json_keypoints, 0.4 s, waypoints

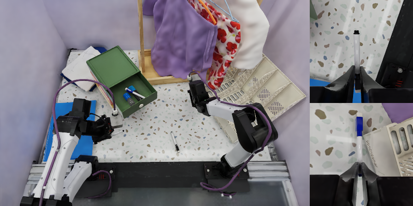R 367 -210 49, 72 -11 -68, 11 -96 26, 8. L 132 214 153, 18 -60 -78, -95 -30 1, 9. Camera -157 31 973, 48 -1 -88, -1 -100 1
{"right": {"points": [280.3, -197.4, 130.9, 365.3, -196.8, 45.1, 368.3, -223.6, 52.4]}, "left": {"points": [110.4, 286.5, 245.7, 118.3, 209.5, 152.8, 146.4, 218.4, 152.5]}}

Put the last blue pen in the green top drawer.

{"right": {"points": [288.0, -191.0, 152.1, 381.3, -192.4, 76.0, 382.7, -211.8, 80.6]}, "left": {"points": [110.4, 286.5, 245.7, 122.8, 211.0, 152.7, 141.9, 217.0, 152.5]}}
